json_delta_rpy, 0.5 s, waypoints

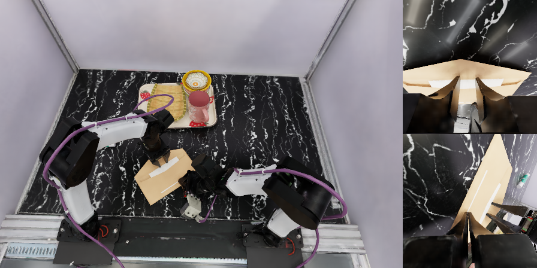R 174 13 19, -2 72 -69, 14 69 71, 0. L 257 95 17, 5 1 -100, 63 -78 3, 25. Camera -128 -50 870, 52 -1 -86, 3 -100 2

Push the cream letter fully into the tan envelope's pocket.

{"right": {"position": {"x": 0.6, "y": 0.9, "z": 0.0}}, "left": {"position": {"x": 7.7, "y": 10.2, "z": 6.0}, "rotation": {"roll": 0.8, "pitch": 0.8, "yaw": -0.7}, "grip": 0.30}}
